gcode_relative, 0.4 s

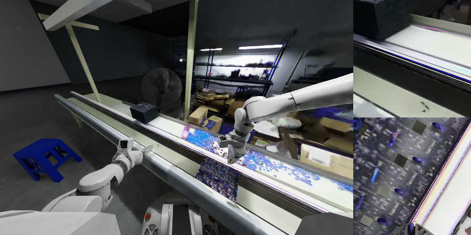R 270 -303 165, 3 -7 -100, 100 -6 4, 3. L 311 239 256, 89 0 -46, 0 -100 0, 118. Base. Camera -116 26 709, 86 0 -51, 0 -100 0

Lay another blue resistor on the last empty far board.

T1 G91 G1 X-44.3 Y-3.3 Z2.8 A0.1 B-0.7 C-15.2 S0.0
T2 G91 G1 X0.0 Y0.0 Z0.0 A0.0 B0.0 C0.0 S118.5
